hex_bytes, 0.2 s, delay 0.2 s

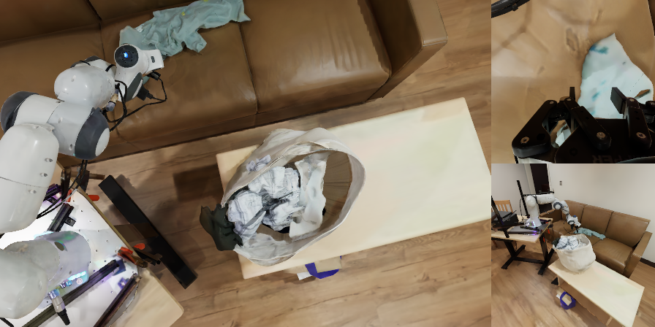R -389 1323 568, -10 96 27, -86 -23 46, 58. Camera 1080, 0 99 15, 100 0 0

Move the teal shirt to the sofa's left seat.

8297DD83A80E80481E599
